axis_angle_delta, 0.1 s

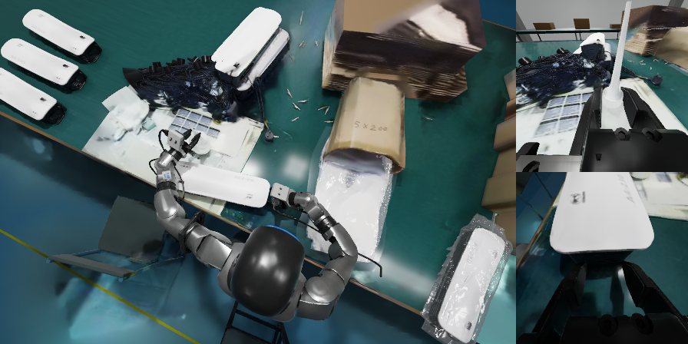R 236 76 33, -13 78 -62, 99 15 -2, 48. L 318 418 135, 97 -13 -19, -12 -99 1, 26. Camera 72 48 917, 25 12 -96, 42 -91 0

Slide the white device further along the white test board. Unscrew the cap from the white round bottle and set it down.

right position: -1.7 3.9 0.9; rotation: 0.81 0.03 -0.59 2.4; gripper: 4.9
left position: 0.0 0.0 0.0; rotation: 0.80 0.07 -0.59 0.2; gripper: 0.0
